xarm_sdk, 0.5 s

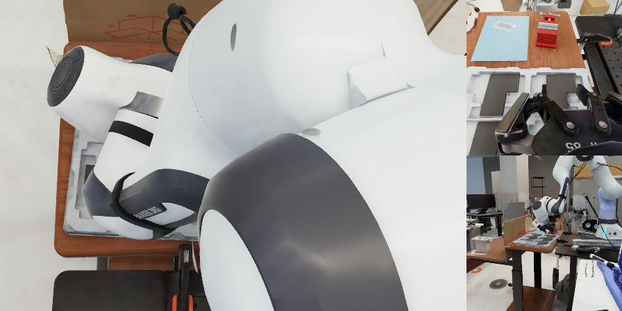R 446 14 49, -9 -70 -70, -100 9 3, 58. Camera 148 200 851, 38 -19 -91, -9 -98 16
arm.set_servo_cartesian([445.6, 14.0, 48.9, 177.3, -45.2, -93.4])
arm.set_gripper_position(566)

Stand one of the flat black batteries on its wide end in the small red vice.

arm.set_servo_cartesian([447.0, 14.5, 45.4, 179.7, -45.1, -95.6])
